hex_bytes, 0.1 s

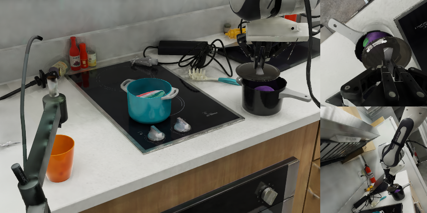R 250 472 1079, 1 96 29, -100 -1 5, 12. Camera 599, 0 48 88, 100 0 0

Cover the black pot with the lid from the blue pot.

8087D1832800800800FF0
